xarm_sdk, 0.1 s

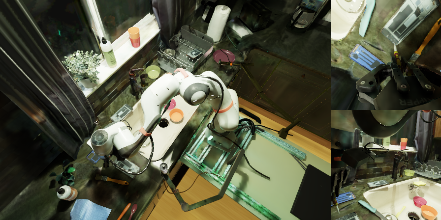R 603 -398 107, 7 -15 -99, 68 73 -6, 19. Camera 652 64 1182, -41 -32 -85, -62 79 0
arm.set_servo_cartesian([602.7, -398.4, 107.2, -176.4, 9.2, 137.3])
arm.set_gripper_position(182)

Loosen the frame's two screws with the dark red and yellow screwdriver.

arm.set_servo_cartesian([602.1, -396.2, 109.8, -174.5, 15.2, 124.2])
arm.set_gripper_position(1)
